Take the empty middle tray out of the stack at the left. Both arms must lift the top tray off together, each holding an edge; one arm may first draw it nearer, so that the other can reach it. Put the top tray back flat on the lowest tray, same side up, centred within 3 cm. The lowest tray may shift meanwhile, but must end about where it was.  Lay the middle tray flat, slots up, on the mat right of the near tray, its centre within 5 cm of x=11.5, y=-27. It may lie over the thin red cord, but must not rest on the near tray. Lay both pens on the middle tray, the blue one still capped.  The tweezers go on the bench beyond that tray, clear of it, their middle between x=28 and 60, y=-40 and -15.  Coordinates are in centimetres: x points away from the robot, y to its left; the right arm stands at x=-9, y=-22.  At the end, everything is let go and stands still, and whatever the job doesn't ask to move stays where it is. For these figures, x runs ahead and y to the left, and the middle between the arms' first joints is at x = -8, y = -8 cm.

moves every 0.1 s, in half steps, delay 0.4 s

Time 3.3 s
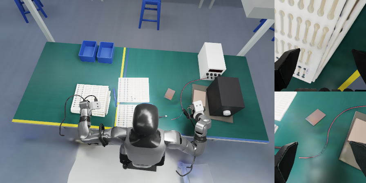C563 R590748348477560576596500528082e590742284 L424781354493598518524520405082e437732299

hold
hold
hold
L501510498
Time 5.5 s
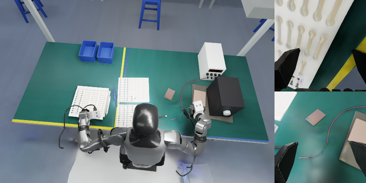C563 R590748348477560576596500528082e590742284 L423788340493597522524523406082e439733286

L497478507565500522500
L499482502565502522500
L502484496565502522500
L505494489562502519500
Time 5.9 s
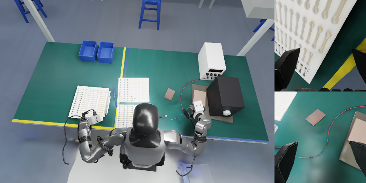C563 R590748348477560576596500528082e590742284 L423784340486584553524554420082e445737273

L507498490560500518500
L511504501552502516500
L512508508542502514500
L512512512525502508500
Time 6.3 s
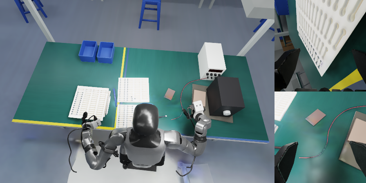C563 R590748348477560576596500528082e590742284 L422779341475552582515586450082e454743266

L511512514512500503500
L511512505
L510512498
L509512495
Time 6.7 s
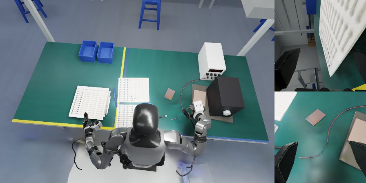C563 R590748348477560576596500528082e590742284 L422777343472520594505598481082e459749267

L509512495
L509512495
L509510495
L507508495
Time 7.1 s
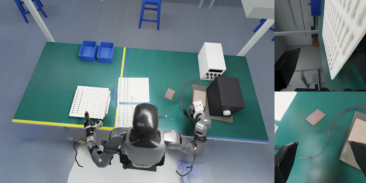C563 R590748348477560576596500528082e590742284 L423777345472515595503599485082e459751269

L504504495
hold
hold
hold
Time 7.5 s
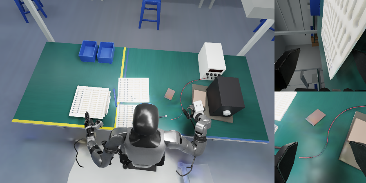C563 R590748348477560576596500528082e590742284 L423778344472516595504599484082e459751269

hold
hold
L499500506
L499500511
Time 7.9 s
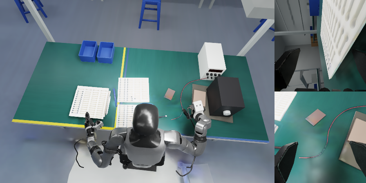C563 R590748348477560576596500528082e590742284 L424778344472517595504599484082e459751269

L497502514
L497500516
L497500512
L497502505
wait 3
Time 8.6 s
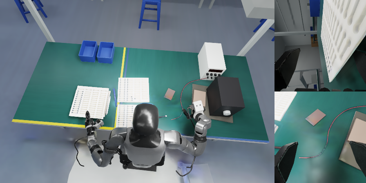C563 R590748348477560576596500528082e590742284 L424778346472516595505599484082e459752270

hold
hold
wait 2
R482504505505488494460 L500500500500502500460
R464508509510478485460 L500498500500502500460
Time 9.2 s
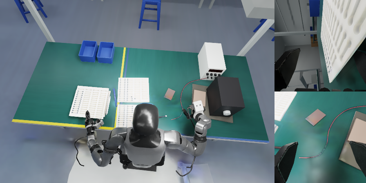C563 R590748348477560576596500528082e590742284 L424779346472516595504599484082e459752270

R428514521520454468475 L501496498501502503460
R401518530528438456494 L501494498501500503460
R382522536535426450500 L501494498500502504464
R376522535537422447500 L503494499500502504480
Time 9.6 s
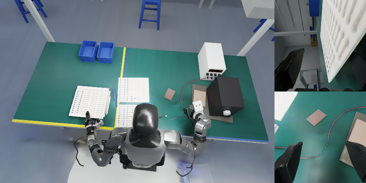C563 R588749349476560576595498532058e589742283 L423779346472517595504599484059e459752270

R372524534537422447500 L502500496498502504493
R371524533536420449500 L502500496498502504494
R370526530536420449500 L503498495498502504494
R373532527533422450500 L504498495
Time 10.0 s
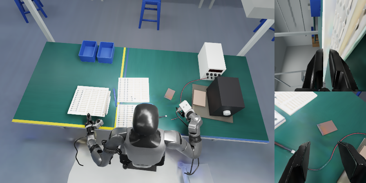C563 R573752354463555575574470559043e587745282 L423778346472515595502599485008e459752270

R368538511533426460500 L513498500498504504494
R362542495532428471500 L521500503
R352546470528430489500 L530500506500506500494
R344544455527430500500 L539500508501508498494
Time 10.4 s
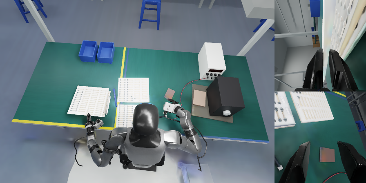C563 R551755360447554565526437573043e589745289 L424778346473516595500599484008e459751270

R340544445526430506500 L543500508500510500494
R341542443527430509500 L545502508500510500494
R342544441525430508500 L545502508500510500494
R344544442525430508500 L544500510501512498494
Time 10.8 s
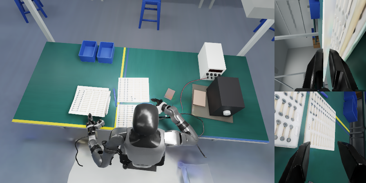C563 R527762360430551550487422562043e585747302 L426778346474516595499599483008e460752269

R359546452522442506500 L545500508501512498494
R377552460516454503500 L547500509501510498494
R404546478508474502500 L548500510500510500494
R423540494503488499500 L547500509500510500494
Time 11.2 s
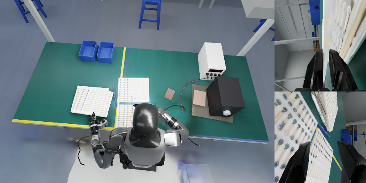C563 R499769352412541525471413539043e574753311 L433778348478516596498599483008e462752268

R437524503 L545500508500510500494
R442508505 L545500508501510498494
R456498503 L539500508501510498494
R466492501 L530500506501508498494
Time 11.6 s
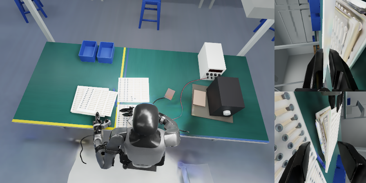C563 R478777347408537507465409523043e558753321 L439778349483516597497599483008e464753267

R478490500 L521500503
R483488498 L514500503
R488486497 L513500502
R487484494502496505500 L513500502
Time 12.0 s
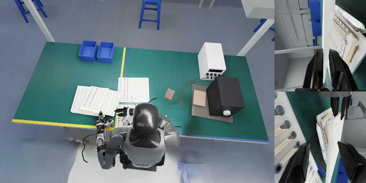C563 R470781349408539506464410523043e549752323 L445778350487516598496599483008e465753267

R486482493502496505500 L511500501
R486482493503496504500 L510500503
R490486493 L508500502
R493490497 L506500501
